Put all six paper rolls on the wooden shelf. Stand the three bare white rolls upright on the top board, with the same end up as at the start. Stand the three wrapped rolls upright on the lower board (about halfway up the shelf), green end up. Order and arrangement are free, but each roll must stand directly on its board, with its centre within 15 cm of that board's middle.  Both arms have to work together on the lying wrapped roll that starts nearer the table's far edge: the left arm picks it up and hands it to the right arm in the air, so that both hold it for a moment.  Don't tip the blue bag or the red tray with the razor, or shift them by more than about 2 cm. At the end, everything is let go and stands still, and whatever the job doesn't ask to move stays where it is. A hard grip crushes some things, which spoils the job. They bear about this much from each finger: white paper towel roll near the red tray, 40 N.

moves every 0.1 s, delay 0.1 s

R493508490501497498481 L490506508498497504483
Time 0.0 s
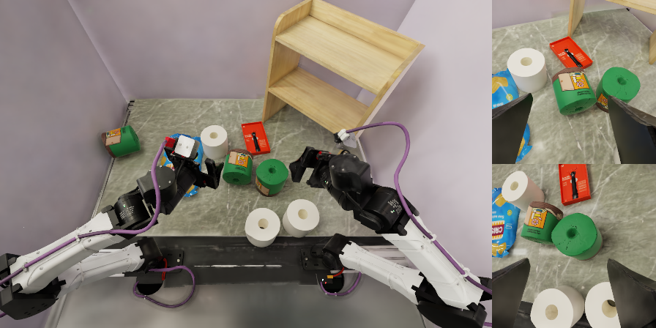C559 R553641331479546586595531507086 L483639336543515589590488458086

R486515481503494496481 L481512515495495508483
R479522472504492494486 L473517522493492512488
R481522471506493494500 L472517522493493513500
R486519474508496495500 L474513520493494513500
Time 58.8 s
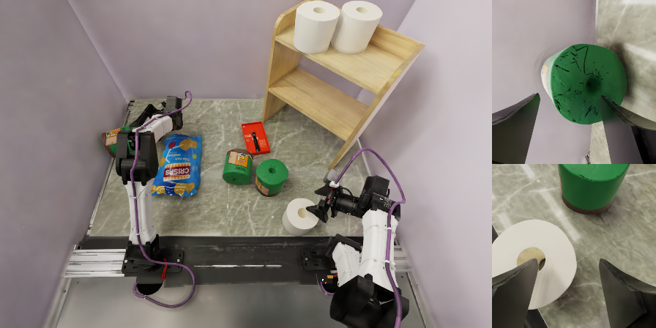C559 R566680321427547550554495584068 L395691403411535529536593498070

R492498490498497504500
R493498491497499505500
R493498491496499505500
R493498492496499504500
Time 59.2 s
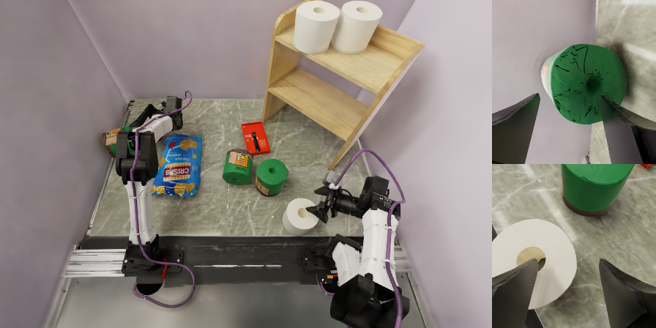C559 R565680320426546549552494585068 L395691403411535529536593498070

R495499493497499503500
R497499496
R499500498
hold
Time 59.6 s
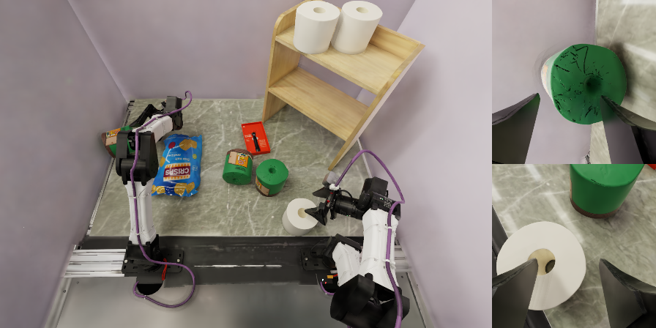C559 R563679318424545547552499586068 L395691403411535529536593498070

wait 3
R498508502
R495515503
R494521504
R494525503
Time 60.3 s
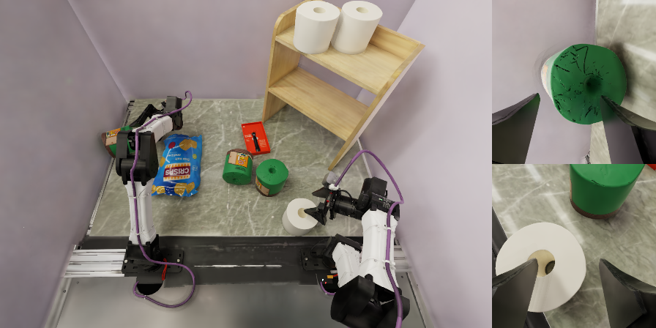C559 R562682318423544546551499586068 L395691403411535529536593498070

R496524505
R498524506
R497524505
R498524506499502498500
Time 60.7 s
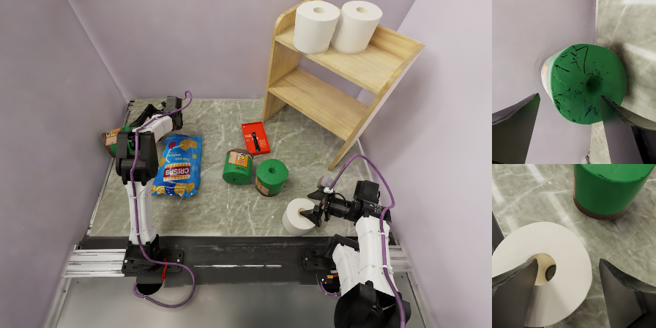C559 R560686319422543546551499586068 L395691403411535529536593498070

R500519505500502498460
R502517503499503497460
R505514504500503496460
R504515501499502495462
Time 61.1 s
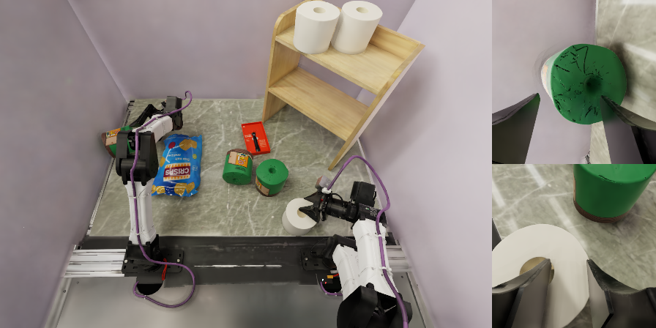C559 R559688320421541547551500586036 L395691403411535529536593498070

R504515500498502495465
R504515500498502495465
R504514500498502495465
R504502500498502496490
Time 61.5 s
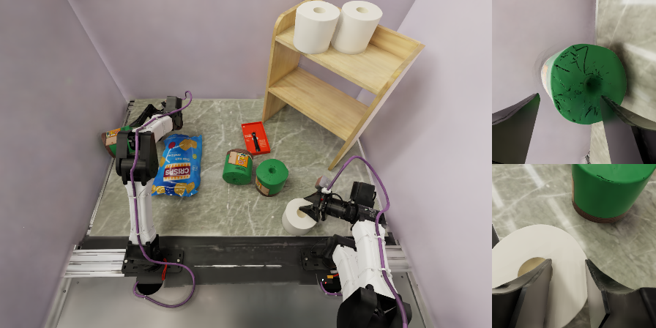C559 R559688320422541547551500586036 L395691403411535529536593498070

R504490499498501496490
R504472499498501495490
R504455499498501495490
R502449499
